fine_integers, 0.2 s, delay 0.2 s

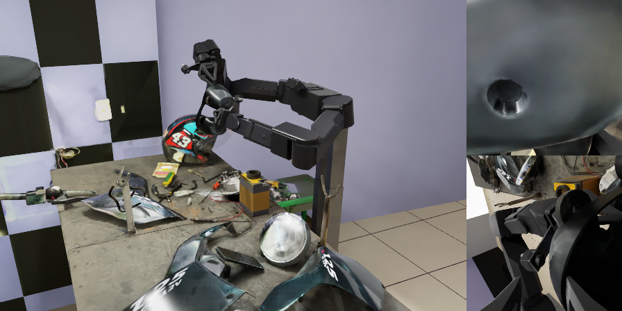R 444 -45 445, -9 80 -59, -7 -60 -80, 31. L 425 -20 311, 22 -97 6, -91 -22 -34, 49. Camera 988 1686 784, -32 -88 -34, -94 34 0
44447,-4531,44513,-22083,242,1349,3142,42485,-1976,31129,11756,-13302,16495,4940

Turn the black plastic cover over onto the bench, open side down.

49082,-5242,44428,-24076,47,-1203,3041,32789,-3552,24328,12586,-19923,11968,650
